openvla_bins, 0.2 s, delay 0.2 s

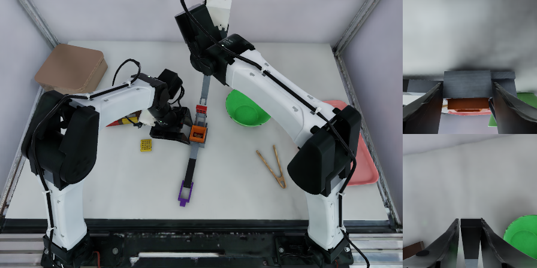R 28 -238 654, 14 -59 80, 98 18 -5, 20. L -48 -2 767, 23 47 85, 19 -88 43, 58. Camera 715, 2 -44 -90

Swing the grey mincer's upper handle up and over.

130 126 139 133 128 127 40 128 128 128 128 128 128 126
